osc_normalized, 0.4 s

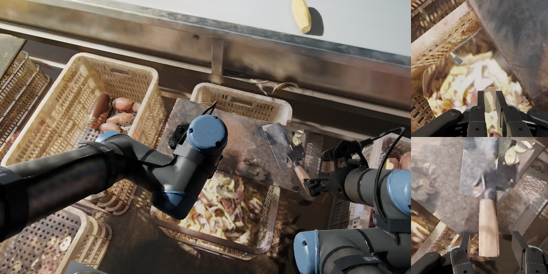R 469 -210 355, 34 26 -91, 62 -79 1, 48. L 396 102 323, 7 11 -99, 84 -55 0, 15. Camera 152 -1 1053, 44 15 -88, 30 -95 -1

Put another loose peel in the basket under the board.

[0.000, 0.000, 0.000, 0.000, 0.000, 0.000, -0.10, -0.063, -0.037, -0.409, 0.005, 0.005, 0.030, 0.99]
